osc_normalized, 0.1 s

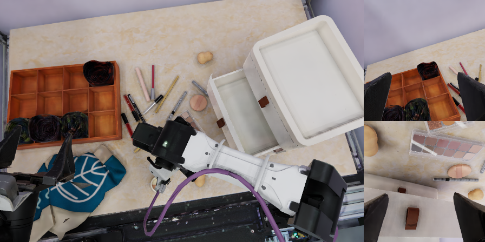R 255 -58 114, 13 -22 -97, 80 60 -3, 88. L 276 263 318, 94 -30 13, -29 -95 -15, 89. Camera 157 6 764, 23 -4 -97, -16 -99 0

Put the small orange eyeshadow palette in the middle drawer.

[-0.007, 0.037, -0.098, 0.098, 0.032, 0.128, -0.99, 0.000, 0.000, 0.000, 0.000, 0.000, 0.000, -0.99]
